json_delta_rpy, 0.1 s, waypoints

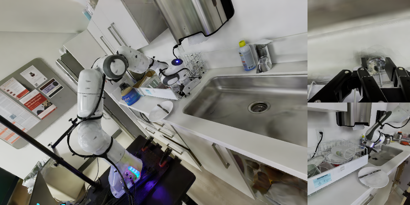R 653 120 18, 9 41 -91, -97 24 1, 35. Camera 82 -744 615, 31 85 -43, 66 -51 -55

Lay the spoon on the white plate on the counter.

{"arm": {"position": {"x": 4.8, "y": -10.1, "z": 0.0}, "rotation": {"roll": 0.2, "pitch": -0.3, "yaw": 7.3}, "grip": 0.00}}
